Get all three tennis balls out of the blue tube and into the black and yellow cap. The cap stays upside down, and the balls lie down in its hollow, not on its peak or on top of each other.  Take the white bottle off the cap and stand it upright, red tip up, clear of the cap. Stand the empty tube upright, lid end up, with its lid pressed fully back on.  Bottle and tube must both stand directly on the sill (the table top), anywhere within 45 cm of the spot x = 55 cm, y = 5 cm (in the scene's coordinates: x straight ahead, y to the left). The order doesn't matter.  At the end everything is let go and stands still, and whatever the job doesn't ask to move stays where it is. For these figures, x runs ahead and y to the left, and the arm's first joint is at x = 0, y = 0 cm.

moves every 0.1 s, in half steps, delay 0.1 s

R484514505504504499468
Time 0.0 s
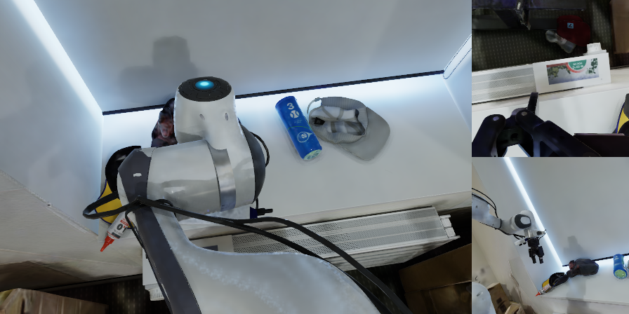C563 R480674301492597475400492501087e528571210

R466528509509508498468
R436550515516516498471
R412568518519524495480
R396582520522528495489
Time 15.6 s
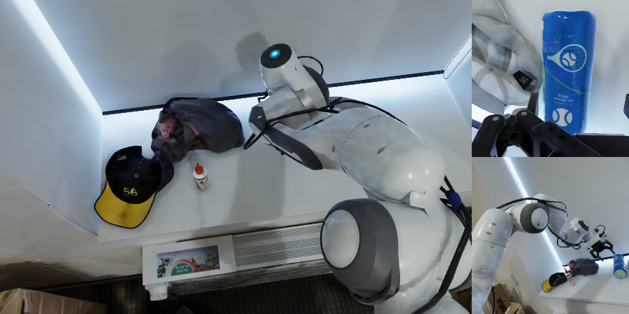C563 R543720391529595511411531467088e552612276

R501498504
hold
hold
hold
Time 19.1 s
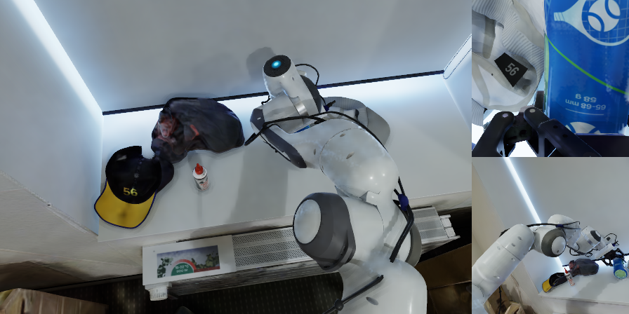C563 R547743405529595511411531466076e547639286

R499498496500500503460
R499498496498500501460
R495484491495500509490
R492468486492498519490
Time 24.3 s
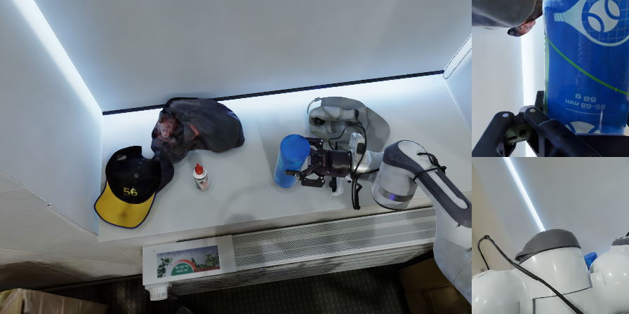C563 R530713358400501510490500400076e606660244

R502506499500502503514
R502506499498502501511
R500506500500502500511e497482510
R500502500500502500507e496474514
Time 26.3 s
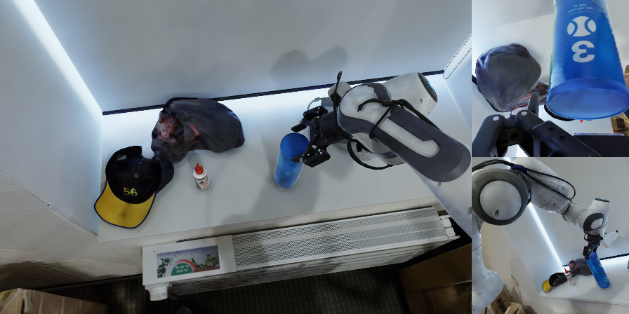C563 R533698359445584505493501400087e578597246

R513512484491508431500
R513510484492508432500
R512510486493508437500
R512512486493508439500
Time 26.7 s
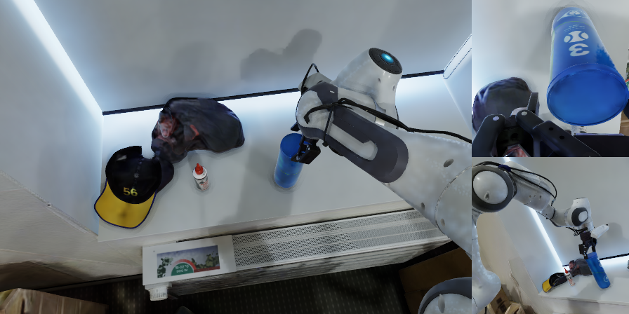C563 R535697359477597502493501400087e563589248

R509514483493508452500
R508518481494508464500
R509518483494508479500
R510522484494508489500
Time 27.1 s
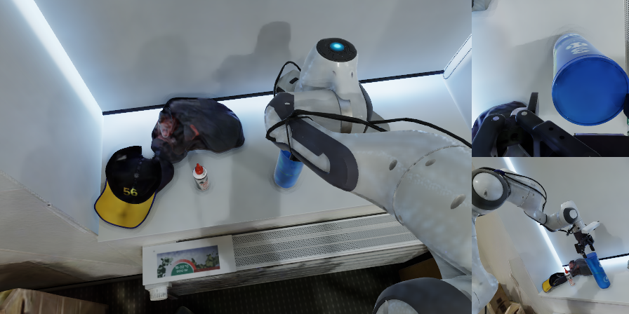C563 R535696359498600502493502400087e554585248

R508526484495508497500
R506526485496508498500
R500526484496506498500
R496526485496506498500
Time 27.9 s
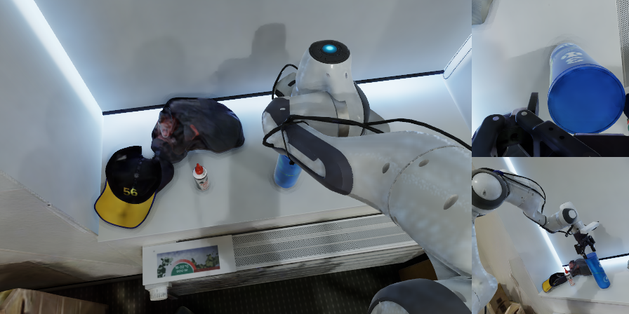C563 R537697358501600501490501401087e553585248

R495516497
R495516497
R495514497
R494514492
R493514485
R494514487
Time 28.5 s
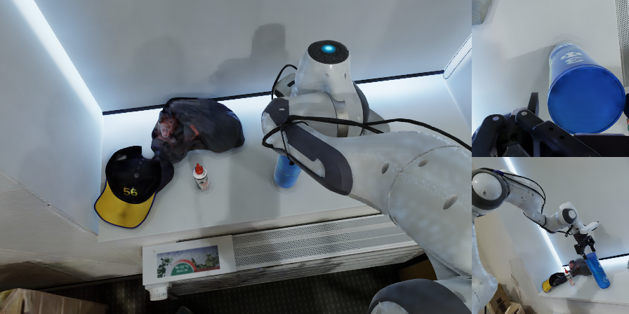C563 R536698357501600500490500401087e553585248

R497508492
hold
R499496506
R498494507
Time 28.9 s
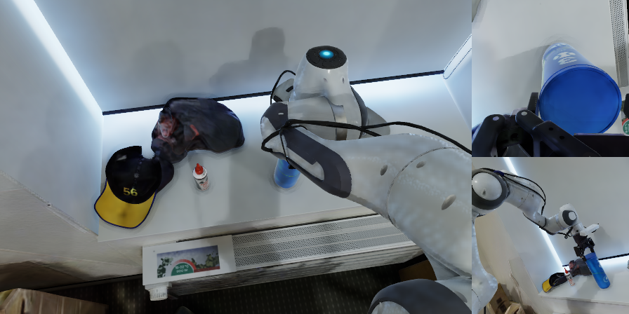C563 R536699355501600498490499401087e554585248

R498496507
R498498504
R497500502
hold
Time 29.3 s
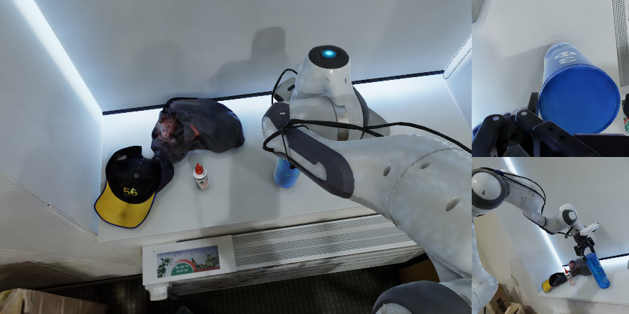C563 R536699356500600500490500401087e554585247

hold
hold
hold
hold
R500498503500500500460
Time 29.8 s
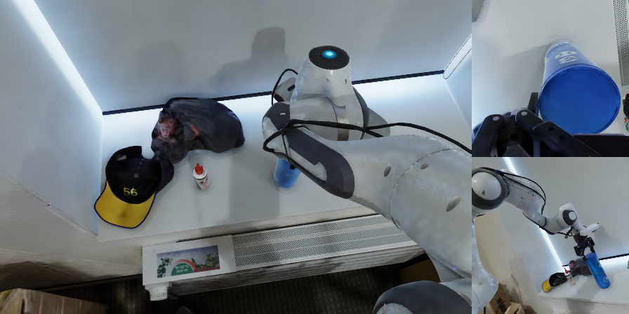C563 R536699356500600500489500401087e554585247

R502496506500500500460
R502498506500498500460
R502500506499498498460
R502504506499498498460
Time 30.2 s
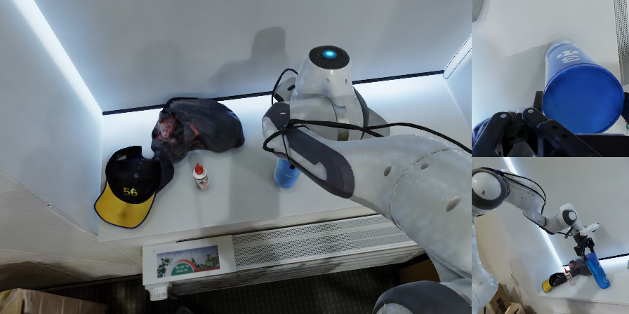C563 R536699356500600500489500401079e554585247

R502506506499498498460
R502512506
R502516506
R502520506
R502524506
R501524502504498499490
R502524496507498499490
R501524492513498497490
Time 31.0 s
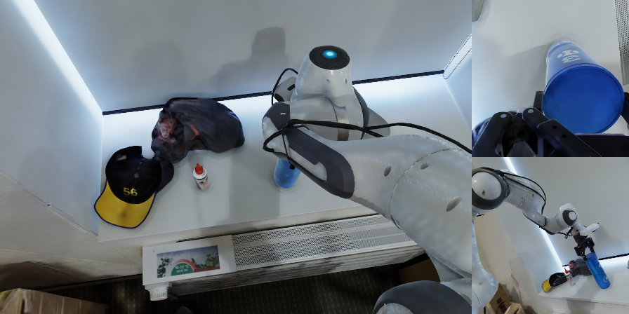C563 R536699357499600502489502401079e554584247

R502526483515498496490
R499526483518498496490
R499526483519498495490
R500526480519500495490
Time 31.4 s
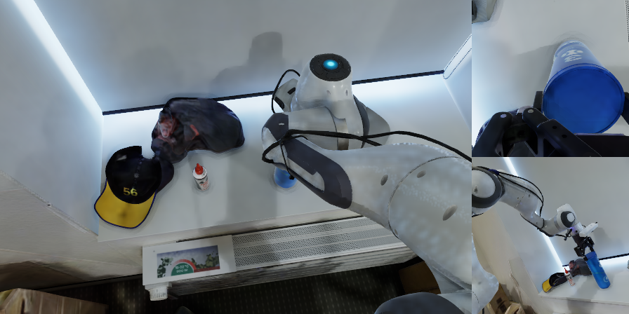C563 R536698357501599511490511401079e552582244

R500526480518500496490
R500524480518500496490
R499522483517500499490
R500514487512502499490
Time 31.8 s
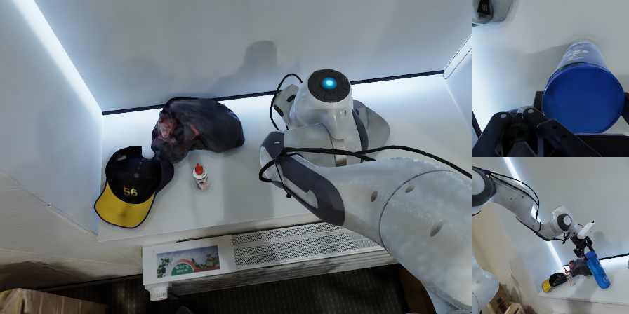C563 R536697358502598522491522403079e549580240

R500506490
R499496493
R501486494
R501476494493502501490
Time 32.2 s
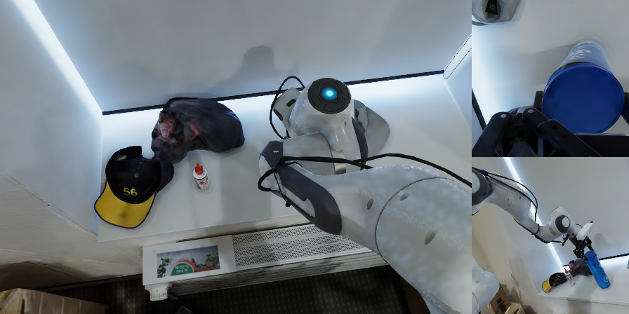C563 R536697357502597525490525404079e548579239

R502466496487500500490
R506460495476498499490
R507458499467498500490
R505462503463498501490
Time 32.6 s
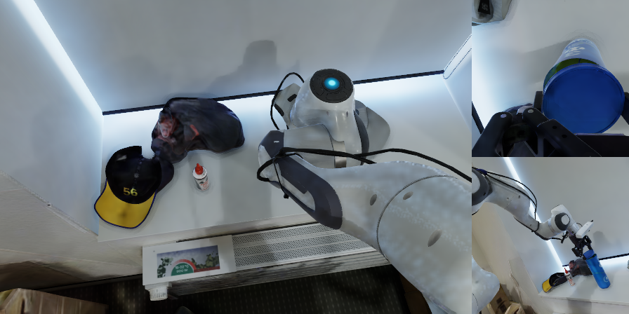C563 R536694356502599516489516402079e549579239

R499470508462498504490
R494484512474496505490
R497494512484496505490
R501500512491496502490
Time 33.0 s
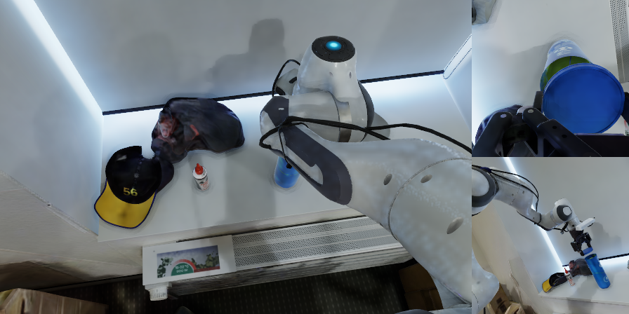C563 R535690356500600503489503401079e551581242

R505500506494498499490
R505496506495498497490
R507494505495496497490
R507494505496496495490
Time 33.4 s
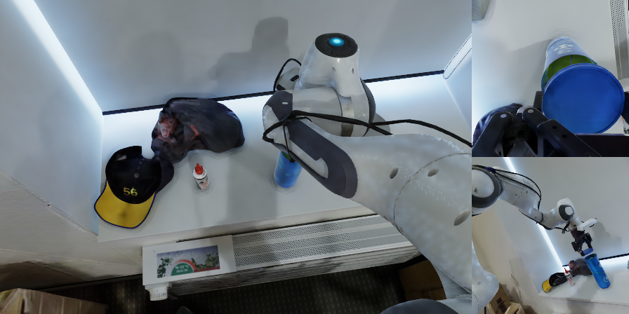C563 R535690356499600501489501401079e553583244

R507496505
R505500503
hold
hold
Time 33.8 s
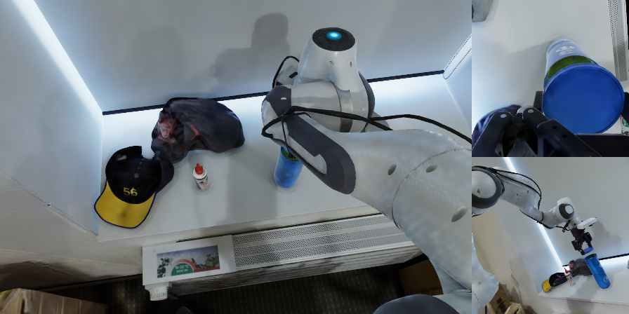C563 R536690357500600500490500400079e552583245

hold
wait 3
R523500497
R546502494
R587504490
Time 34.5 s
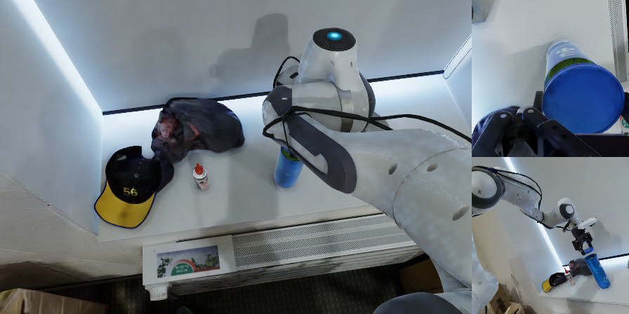C563 R538690357500600499490500400079e553583245

R620506487
R638522485
R643536484
R621568486
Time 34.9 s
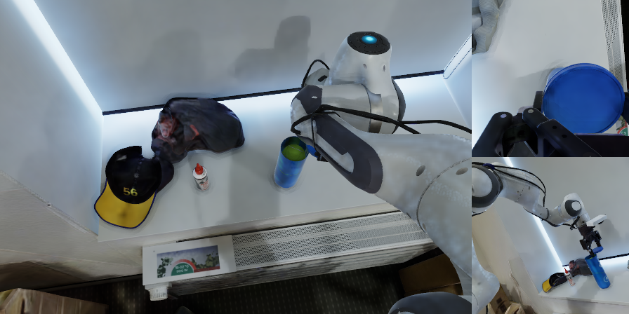C563 R558693354502600498490498401079e558584244

R599596493
R569626497504500505490
R547644498504500505490
R533652500504500505490e551558546
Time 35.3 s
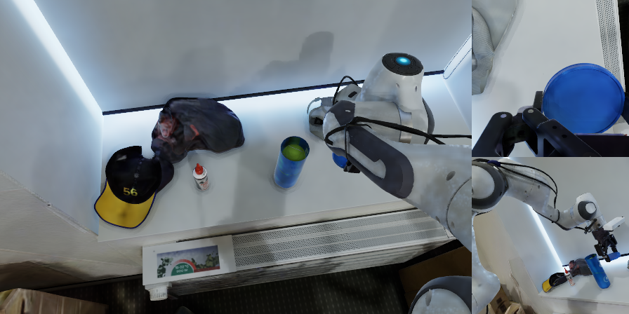C563 R573708352502600498490498401079e566590247

R525652503505500503490e545562551
R521646507505502503490
R521638507506502501490
R517612509506504501490
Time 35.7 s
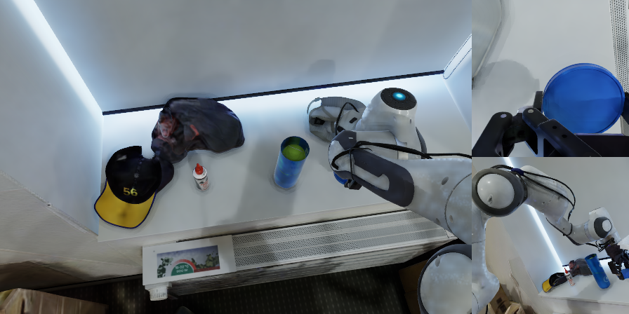C563 R578731351500600497492497400079e573599254

R516590513506504501490
R506560518506506501490
R502538519506506501490
R498524520507506499490
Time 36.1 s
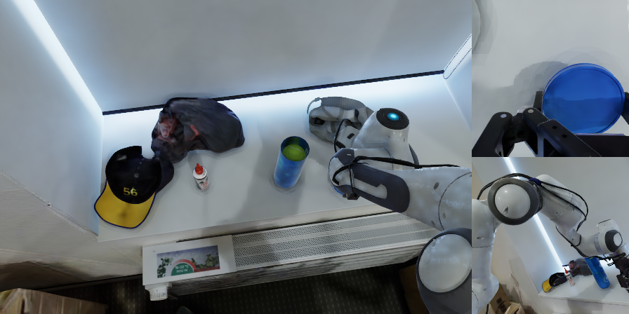C563 R580744350500600497493497400079e576606258

R496518518507506499490
R495516517507506499490
R496518514506508501490
R496516514506508501490
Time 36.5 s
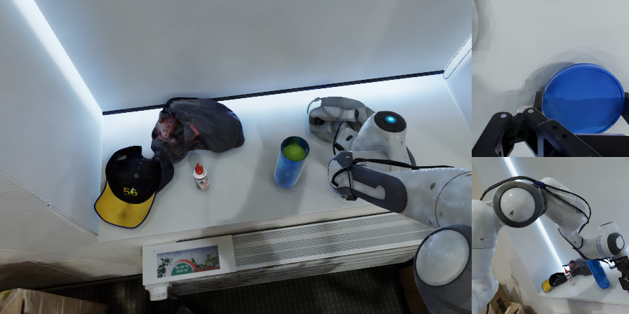C563 R580746351500600497493497400079e577608260

R496516514506508501490
R496514514507506499490
R494512512507506499490
R494508512506506501490
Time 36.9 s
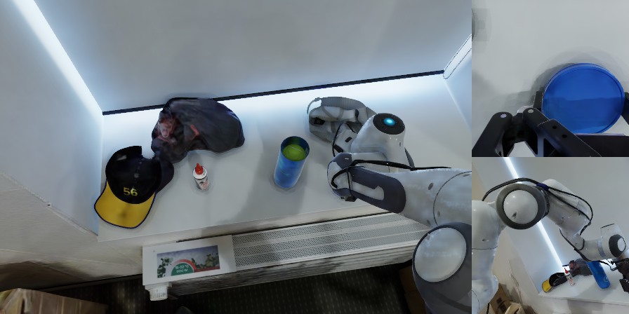C563 R580748351500600498493498400079e577609261

R496504511506508501490
R496502511506508501490
R495502509506508501490
R495502509506506501490
R495502509506506501490
R495502507504506499490
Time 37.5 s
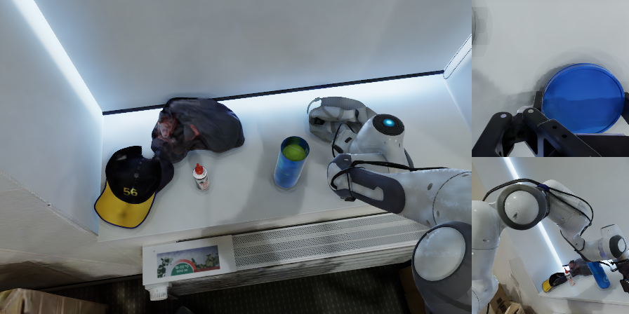C563 R580749352500600499491499400079e577610261

R495502504
hold
hold
hold
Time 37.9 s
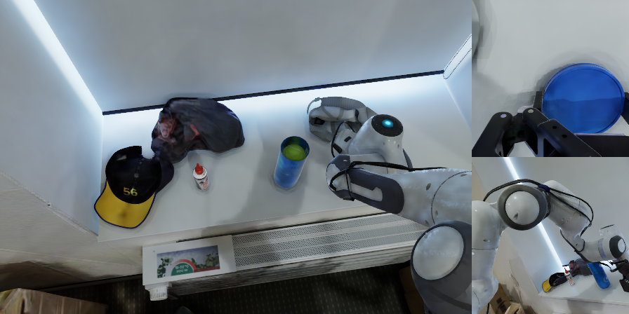C563 R580749353500600500489500401079e577610261

R499500496
R499500496
R499500496500498500514
R499500496500498500509
R499500496500498500509
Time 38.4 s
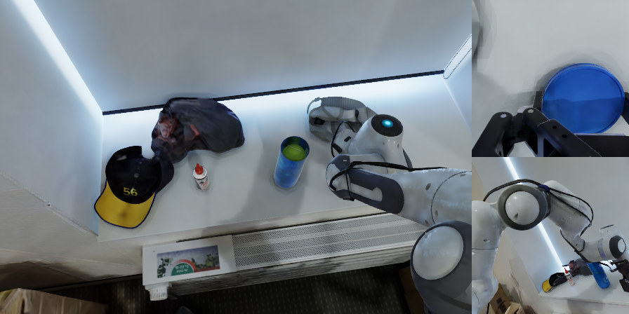C563 R580749353500600500489500401082e577610261

R499498496500500500505
R500470500
R501444502500500503500
R490412503501500517500
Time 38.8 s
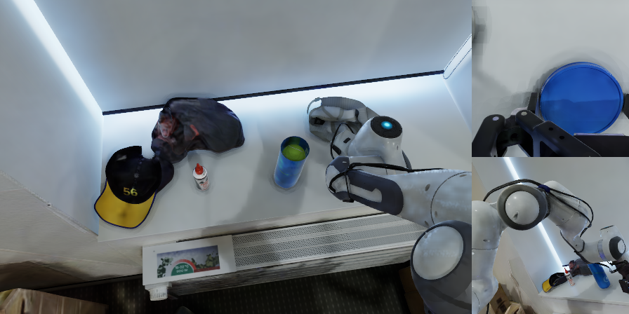C563 R580749353500600501490501401088e578609260

R476388499502500534500
R468390492501498550500
R464404487503496559500
R459422487505494565500
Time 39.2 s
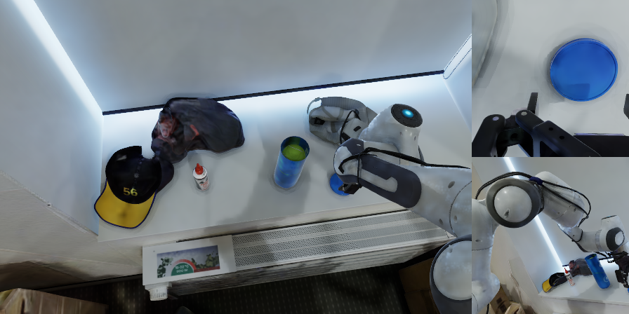C563 R576735354482598503487500401088e582606254

R451434493507492571500
R446440502510492574500
R443442512512494577500
R445444518513496579500
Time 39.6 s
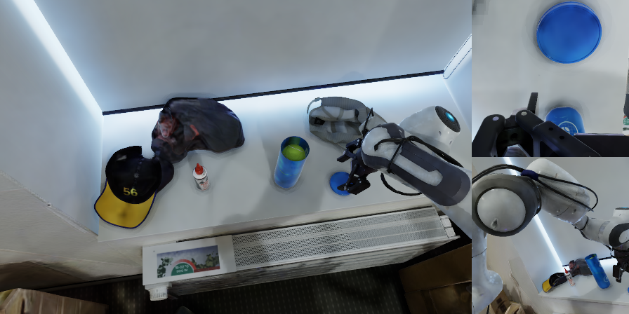C563 R569727351454589504488498401088e591610246

R446444522515496580500
R449446522515496580500
R451446526517496580500
R453446527517498580500
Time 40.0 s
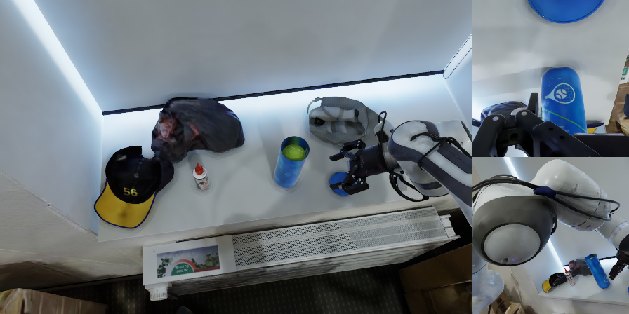C563 R561724352427568506488496401088e600622243

R455444527520498581500
R459442525520498581500
R463440524520500581500e528630501
R469438525521502578500
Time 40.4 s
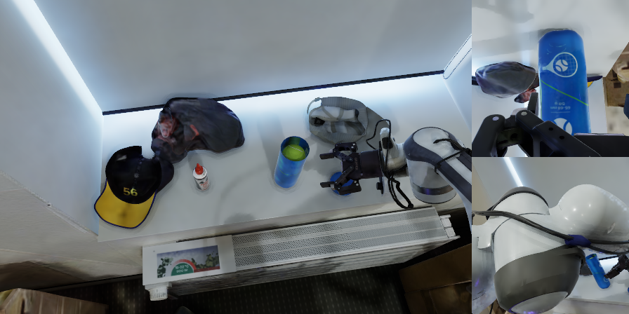C563 R553721353408539507490494401088e605638243

R475438523521502575500
R485442522519502564500
R495446522518502552500
R506450521518502536500e494544512
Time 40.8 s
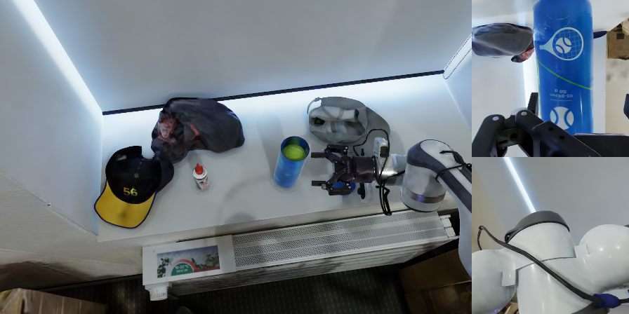C563 R546719353401511509490494401088e607651243

R515452519516502523500e494518512
R520456515516500513500
R519460511515500509500
R517462509515500506500
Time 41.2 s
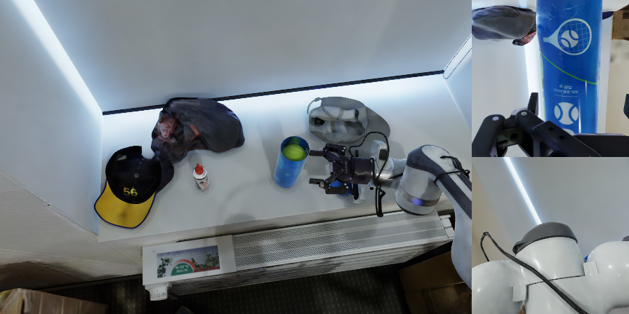C563 R546717355401503511489494401088e606656244

R516464508513500507500
R514470504511498504500
R510480503507498502500
R504488502
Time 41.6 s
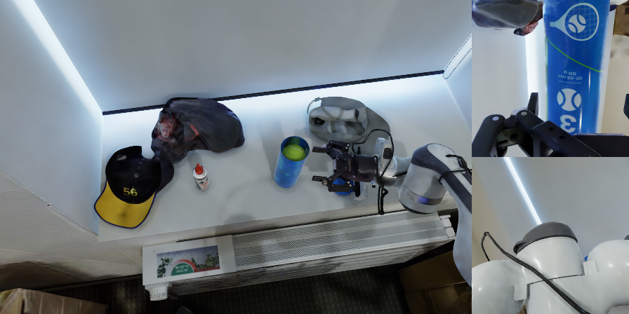C563 R548713356401499511489499401088e606656244

R500496500
hold
hold
R500502497
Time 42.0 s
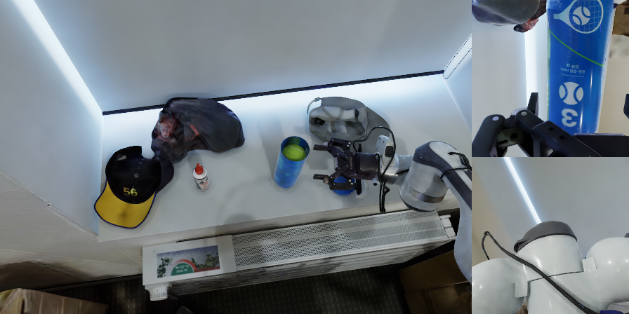C563 R548712356401499510490500401088e606656245

R500502497
R500502497
R500502497
R500502497
R500502497
R500502497
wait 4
R479500499
R458500502
R438500505
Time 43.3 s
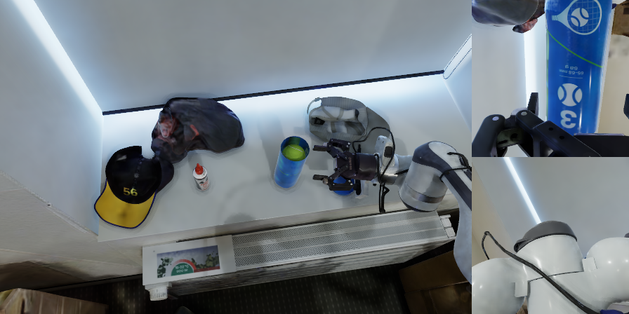C563 R546713355400499509491500400088e606655245

R427500511e491474515
R427498514e489472519
R433500515
R443504512502502493500
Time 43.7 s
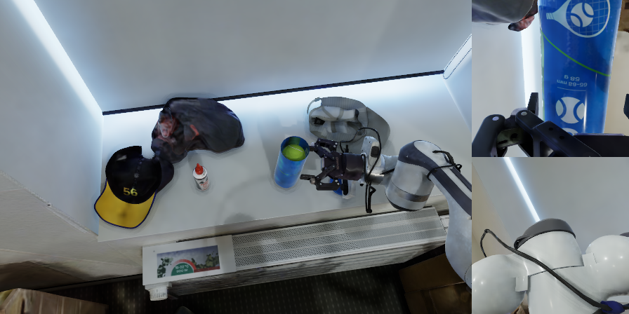C563 R536712356400497509491499400088e605654247

R450504511502502493500
R469504509503502495500
R483504508
R493502508
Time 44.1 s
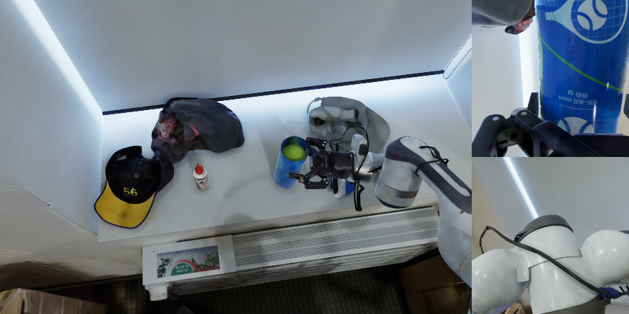C563 R531712356400499509491499400088e604652248

R496502508
R496502508
R495502507
R497500505
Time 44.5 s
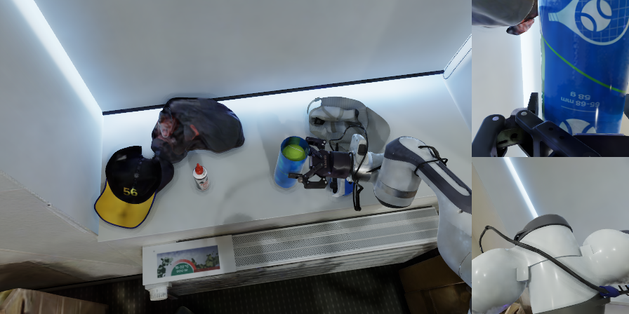C563 R531713357400500510490500400088e604651248

R497500502
hold
hold
hold
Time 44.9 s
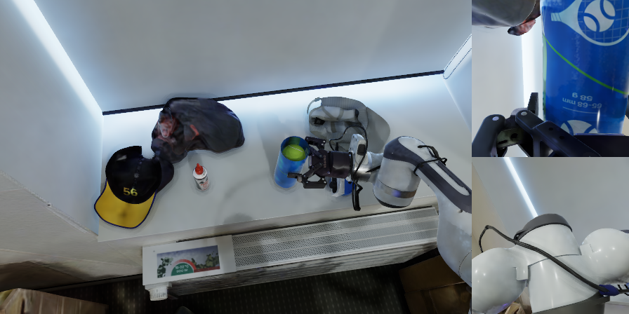C563 R530713357401500510490500401088e604651248

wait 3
R501500502498500501460
R501498502498500501460
R501498502498500501460
R501498502500500500460
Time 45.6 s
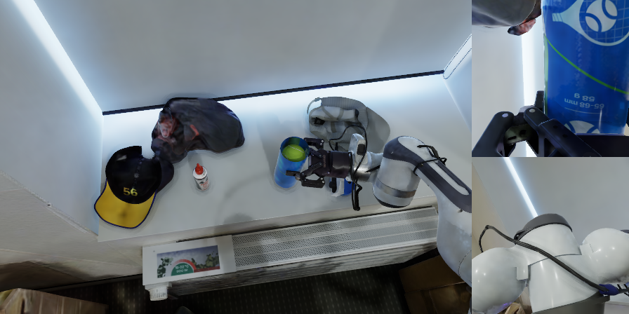C563 R530713357401500510490500401076e604651248

R501498502500500500460
R500498500500500500460
R500478500e498474501
R497458500e499460496
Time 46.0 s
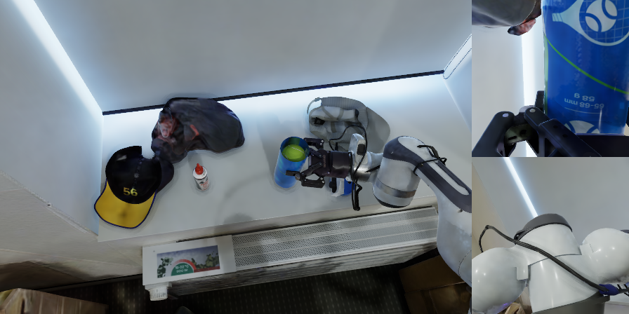C563 R530712358401500510490500401076e604650248

R480428490497498490490
R460406478497496480490
R422408462492494463490
R394418443486492450490
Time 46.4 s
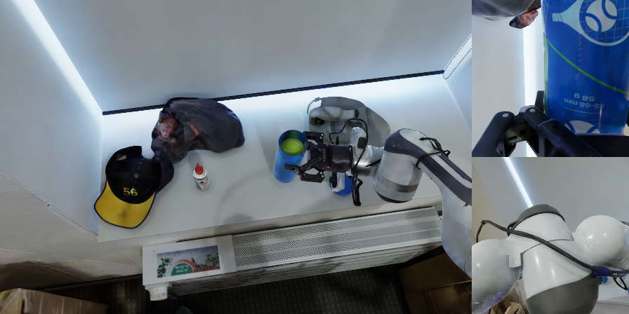C563 R526702359401505511490501401076e602640248

R375440425483492440490
R368458416481492434490
R369472412478494430490
R374480414479496428490
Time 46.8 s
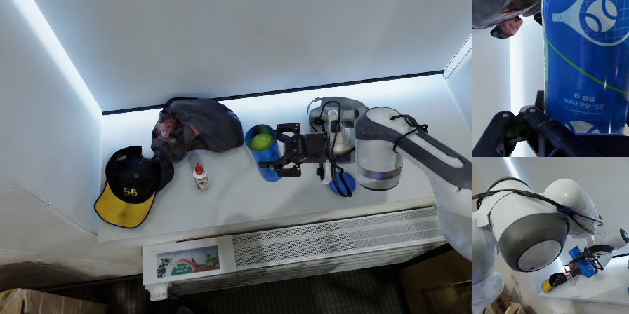C563 R505693352405532505494498400076e594617247

R374488424479500428490
R374492431477504429490
R373504439476514430490
R375512448475522433490
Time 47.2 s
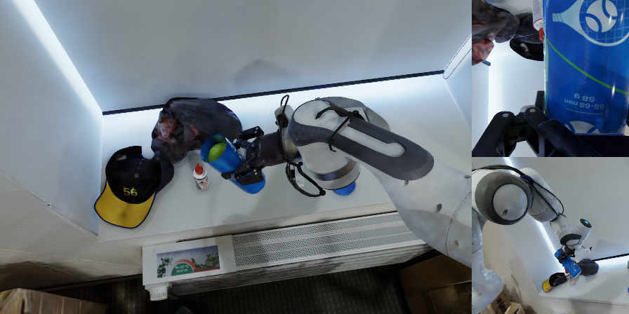C563 R482691342420560499493489401076e574595247

R380522457476532437490
R382530466477538442490
R390540477478546449490
R398546486478552456490
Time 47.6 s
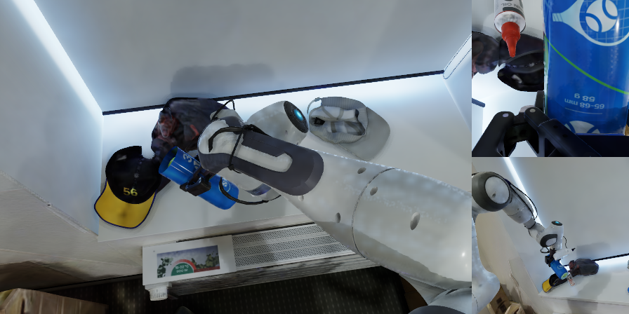C563 R461696335440580500474481405076e550584247

R407552495480556465490
R412558501482560471490
R414564507483562478490
R411570509482562481490
